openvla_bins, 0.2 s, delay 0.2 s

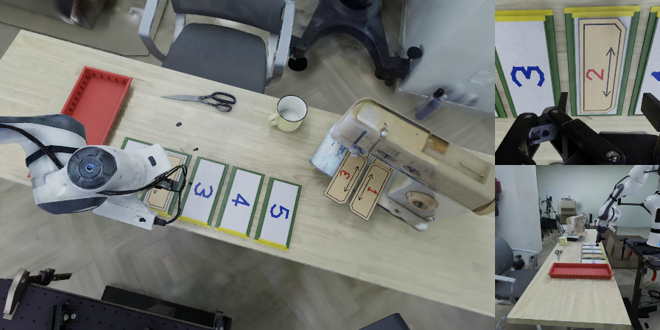R -245 40 817, 0 11 99, -96 -28 3, 80. Camera 910, 6 -33 -94

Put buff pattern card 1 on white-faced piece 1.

193 107 128 137 132 141 231
